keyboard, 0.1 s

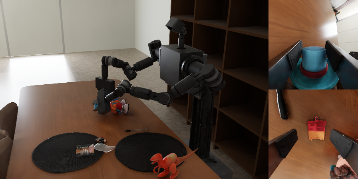R -219 793 1958, -2 100 -1, 77 1 -64, 68. L -270 770 1769, -60 56 57, -9 -75 65, 45. Camera 845, 0 34 94, 100 0 0

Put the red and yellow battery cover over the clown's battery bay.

R> r1 x1 L> x7
